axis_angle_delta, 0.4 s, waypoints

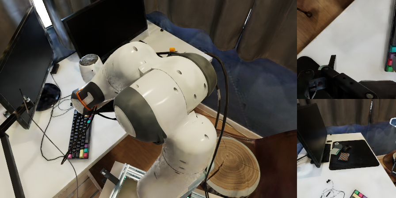R 400 -233 182, 0 -2 -100, 91 42 0, 88. Camera 0 207 1044, 22 -55 -81, -93 -36 -1

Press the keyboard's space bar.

position: -1.3 0.5 0.7; rotation: 0.72 0.18 0.66 1.5
